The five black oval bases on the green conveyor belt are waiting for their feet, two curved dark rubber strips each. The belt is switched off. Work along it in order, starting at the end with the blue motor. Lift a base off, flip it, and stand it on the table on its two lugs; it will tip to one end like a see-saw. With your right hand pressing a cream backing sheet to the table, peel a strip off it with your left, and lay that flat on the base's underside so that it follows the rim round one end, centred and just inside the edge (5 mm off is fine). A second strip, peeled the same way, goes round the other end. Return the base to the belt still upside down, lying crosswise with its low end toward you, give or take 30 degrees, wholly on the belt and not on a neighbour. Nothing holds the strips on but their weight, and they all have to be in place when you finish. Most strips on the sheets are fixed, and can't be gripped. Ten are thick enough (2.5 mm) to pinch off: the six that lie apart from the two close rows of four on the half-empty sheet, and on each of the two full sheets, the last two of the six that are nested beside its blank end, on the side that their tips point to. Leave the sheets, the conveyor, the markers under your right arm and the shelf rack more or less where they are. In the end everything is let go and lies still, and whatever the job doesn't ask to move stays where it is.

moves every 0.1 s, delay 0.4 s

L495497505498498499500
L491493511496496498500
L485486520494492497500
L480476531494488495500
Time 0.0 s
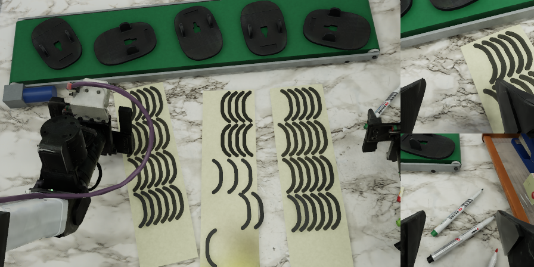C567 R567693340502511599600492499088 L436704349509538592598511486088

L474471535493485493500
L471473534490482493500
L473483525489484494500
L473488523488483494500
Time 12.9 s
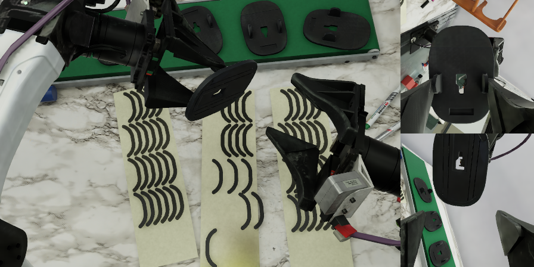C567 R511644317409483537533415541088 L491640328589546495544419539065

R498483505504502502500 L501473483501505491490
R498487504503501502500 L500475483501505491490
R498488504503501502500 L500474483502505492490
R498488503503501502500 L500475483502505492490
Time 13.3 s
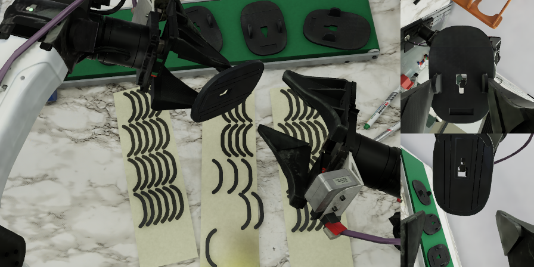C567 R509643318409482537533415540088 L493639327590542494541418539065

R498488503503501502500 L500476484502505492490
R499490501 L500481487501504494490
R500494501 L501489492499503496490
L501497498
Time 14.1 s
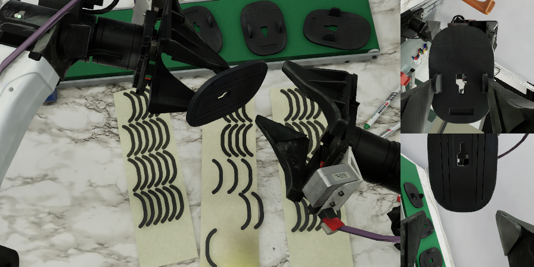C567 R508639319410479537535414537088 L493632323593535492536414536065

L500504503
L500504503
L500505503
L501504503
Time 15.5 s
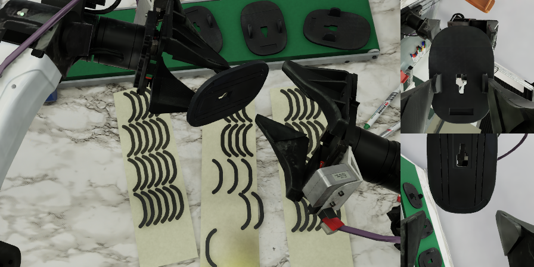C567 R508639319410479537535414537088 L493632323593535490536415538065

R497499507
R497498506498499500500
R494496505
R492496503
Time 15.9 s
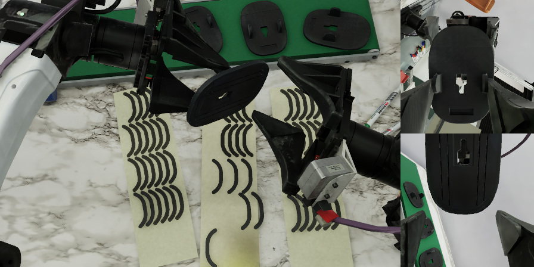C567 R507640322409480537535414538088 L493632323593535490536415538065

R492500502497499500500
R493503501496499500500
R492503500496499499500
R492501499496499500500
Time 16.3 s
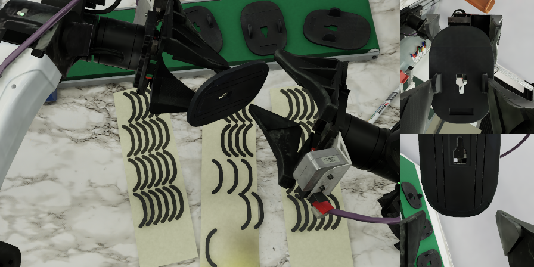C567 R506639324409479537535414537088 L493632323593535490536415538065

R492500499496499499500
R492502499496500499500
R493502499496500499500
R493502499497500499500
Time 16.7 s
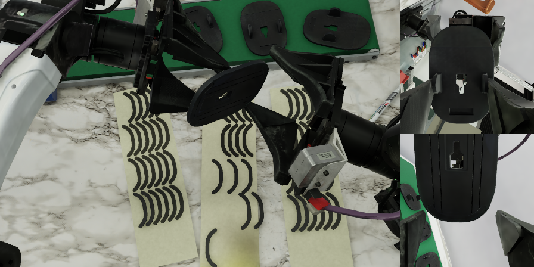C567 R505638324409479537535414537088 L493632323593535491536415538065

R495502500
R496502500
R497502500
R497502500
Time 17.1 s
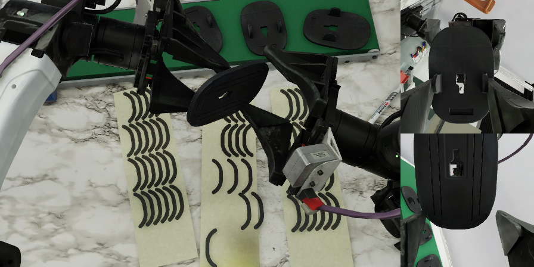C567 R503637324409480537535415539088 L493632323593535491536415538065

R497502500
R497502500
R498502500
R499502500
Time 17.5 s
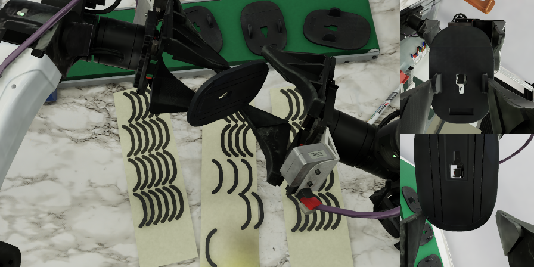C567 R502637324409480537535415539088 L493632323593535491536415538065

R499502500
hold
hold
hold
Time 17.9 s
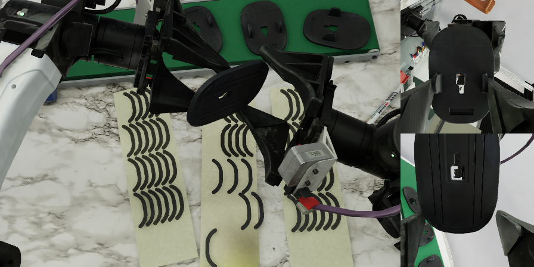C567 R502637324409481537534415540088 L493632323593535491536415538065

hold
hold
R501500500500500500473
R501500500500500500473
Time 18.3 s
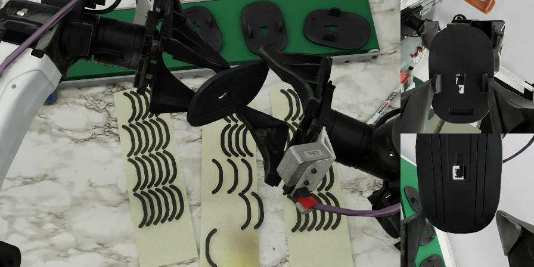C567 R502638324409481537534415540088 L493632323593535491536415538065

R501500500500500501480
R501499500500500501483
R501499500500500501483
R501499500500500501483
L500500500500500500523
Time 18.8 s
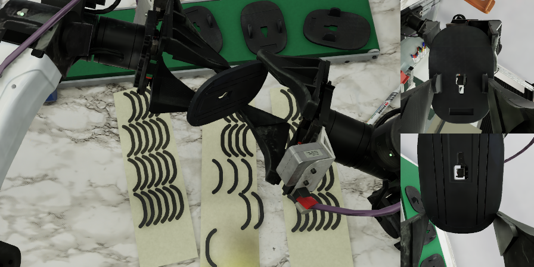C567 R502638324409482537534415541080 L493632323593535491536415537065

L500500500500500500523
L500500500500500500521
hold
R503498498 L497500503
R505499497 L494500506
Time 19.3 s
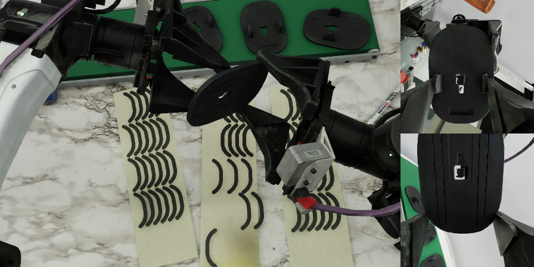C567 R502638324409482537534415541080 L493632323593535491536415537075

R511499490 L489501513
R516499483 L484502520
R509505478496499498490 L474510529501499502500
R497512476490499496490 L467518532502500504500
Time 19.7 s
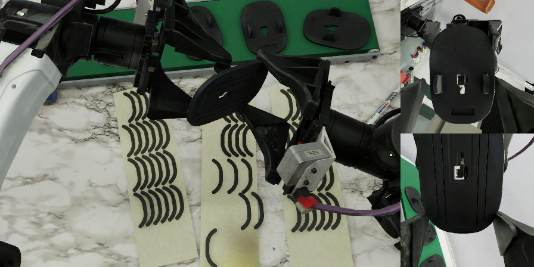C567 R502638324409481537534415541080 L493632323593535491536414537087

R492517483489499495490 L474517521500501503500
R480530489482499492490 L471519516505501506500
R474535496479501490490 L469523513509501509500
R478529498482501492490 L474519512509501508500
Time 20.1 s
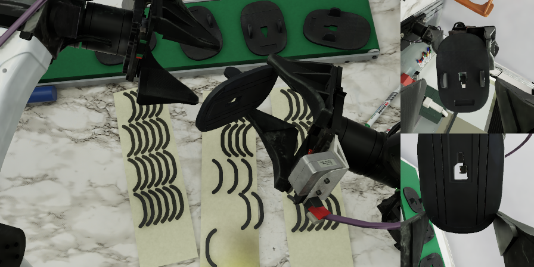C567 R504635320410479537536415540080 L488630329593537494537412531087

R472527500481502492490 L470524517511500511500
R472527502479504492490 L469528517511501512500
R474521501482504493490 L473526515509501511500
R470523498481503493490 L469527517511500512500
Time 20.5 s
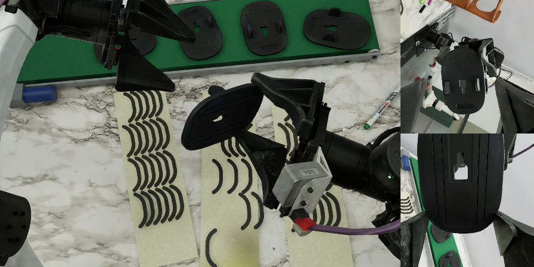C567 R498641316408489537530420551080 L481633334591541498541411522087

R471525499480505492490 L467529518512501513500
R475521500482504493490 L472525516510501512500
R472523498481505493490 L468526517511501513500
R472524498480506493490 L466528517512502514500
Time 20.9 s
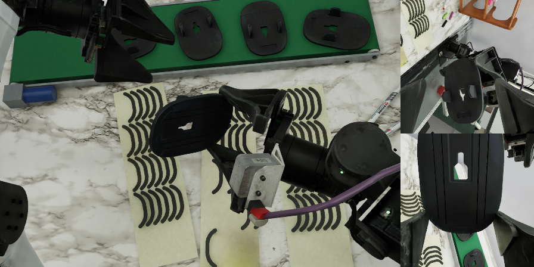C567 R489648316408501539526428564079 L473637338587549504548413509087

R475519498483505494490 L470526515509501512500
R471522497482506494490 L465528516510502514500
R471524496480507493490 L463529516511503515500
R475518497483506494490 L468527514509503513500
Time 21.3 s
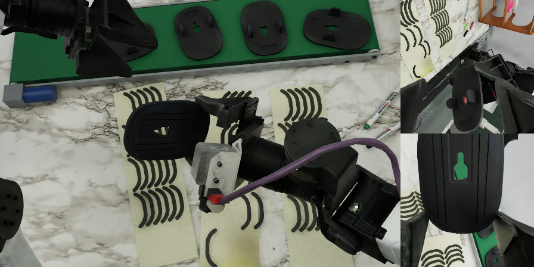C567 R480654316410513541525438575079 L466642341582556511557418495087

R472521495482507494490 L464528514509504515500
R473523495481508493490 L462530514510506516500
R476518496484508494490 L466528513508505514500
R472521494483508494490 L462530513508506516500
